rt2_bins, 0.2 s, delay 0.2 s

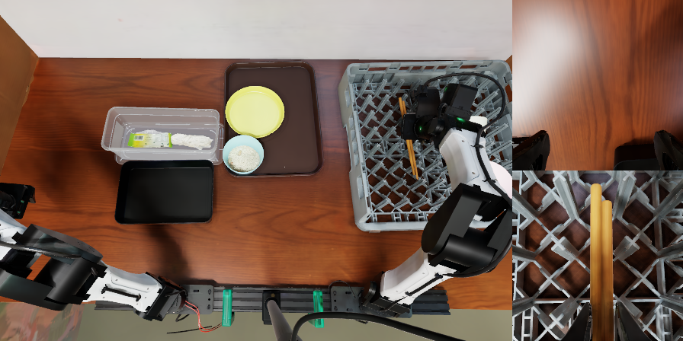R 460 -377 115, 55 1 -84, 2 -100 0, 13. L 183 572 183, 0 12 -99, 100 -8 -1, 64. Camera 38 35 903, 34 1 -94, 1 -100 -1

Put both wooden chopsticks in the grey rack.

0 128 128 123 128 128 128 255 128 128 128 128 128 128 72
